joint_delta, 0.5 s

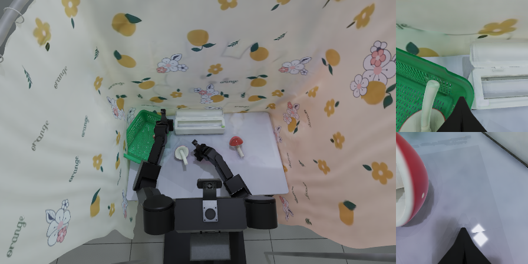R joints -19 0 28 -79 -12 21 54, 460 56 14, 44 53 -72, 75 -66 -2, 0. L joints 35 -21 -21 86 29 17 -63, 599 226 170, 74 -10 -66, -6 -99 8, 0. Camera -124 50 1345, 48 -1 -88, -2 -100 0

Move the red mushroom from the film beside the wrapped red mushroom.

R471503500547488517489500 L501499499499502498495500
